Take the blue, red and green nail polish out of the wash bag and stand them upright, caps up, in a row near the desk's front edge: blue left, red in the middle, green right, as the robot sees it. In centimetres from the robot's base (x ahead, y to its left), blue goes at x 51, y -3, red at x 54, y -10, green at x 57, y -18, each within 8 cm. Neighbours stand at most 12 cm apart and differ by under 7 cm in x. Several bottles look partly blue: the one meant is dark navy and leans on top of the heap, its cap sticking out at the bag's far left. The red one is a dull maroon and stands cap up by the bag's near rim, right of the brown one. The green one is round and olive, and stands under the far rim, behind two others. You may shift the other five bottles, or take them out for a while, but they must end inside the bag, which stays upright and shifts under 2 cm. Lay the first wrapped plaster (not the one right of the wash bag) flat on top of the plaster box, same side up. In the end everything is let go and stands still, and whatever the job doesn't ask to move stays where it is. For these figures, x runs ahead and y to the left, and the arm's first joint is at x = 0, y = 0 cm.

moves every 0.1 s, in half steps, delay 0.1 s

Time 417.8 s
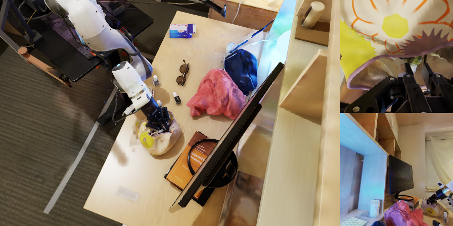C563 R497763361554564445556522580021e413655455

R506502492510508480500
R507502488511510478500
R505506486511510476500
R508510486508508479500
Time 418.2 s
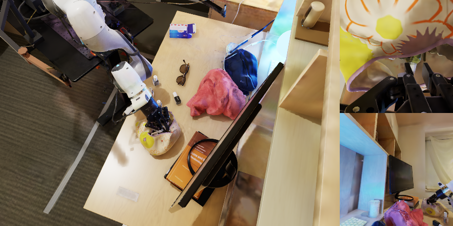C563 R497762361555563446560515579021e411656454

R512510484505504484500
R513510480502504487500
R515506476501504488500
R514504478500502490500
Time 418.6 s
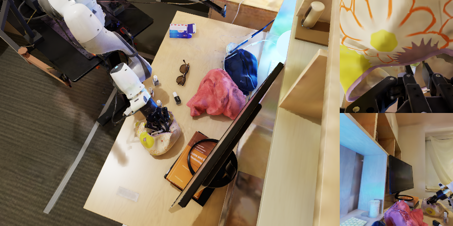C563 R497764362557563447561511578021e409657453

R513502480500502490500
R510502480500502490500
R509502482500504490500
R509502482502504491500
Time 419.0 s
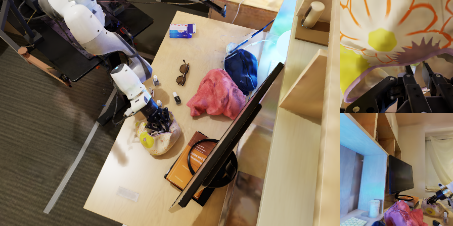C563 R498764361557562447561511578021e409658452

R506504482500502493500
R504504488
R502502491
hold
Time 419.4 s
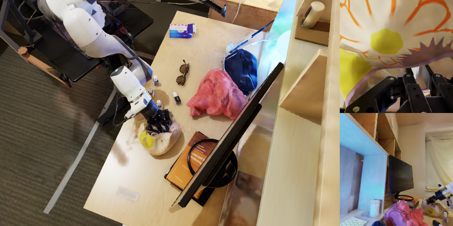C563 R498764359559560446562509578021e408661451

hold
R504500505
R501500506
R501500506
R499500504
R499500504
R499500504
R499498504
R499498504
R499498504
hold
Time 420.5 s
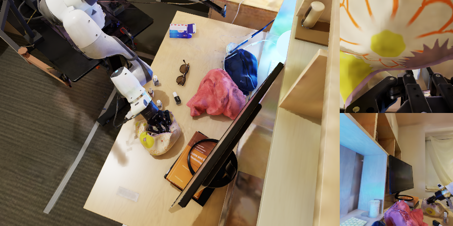C563 R499764358559560446562508578021e407662451

R498498503
R496498502
R496498502
R494498501
R494498501
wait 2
